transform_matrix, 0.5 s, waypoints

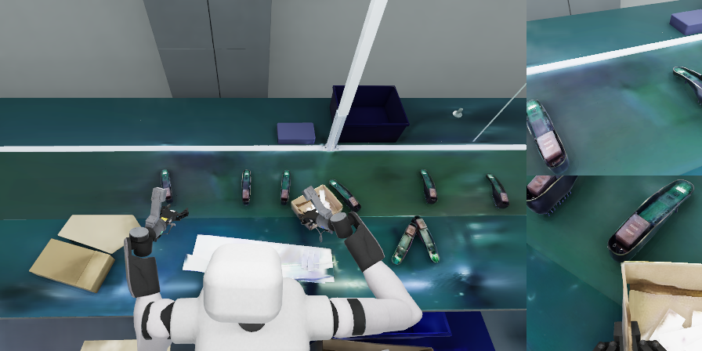R 460 -207 76, 52 41 -75, 56 -83 -7, 7. L 466 316 130, 77 -23 -60, -29 -96 0, 70. Camera -120 -10 1258, 55 -2 -83, -2 -100 2
right matrix: 0.649 0.559 0.516 0.460 0.386 -0.827 0.410 -0.207 0.656 -0.067 -0.752 0.076; gripper: 0.007
left matrix: 0.574 -0.286 0.767 0.466 -0.169 -0.958 -0.231 0.316 0.801 0.003 -0.598 0.130; gripper: 0.070

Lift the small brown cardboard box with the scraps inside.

right matrix: 0.655 0.502 0.565 0.458 0.322 -0.862 0.392 -0.154 0.683 -0.075 -0.726 0.101; gripper: 0.003
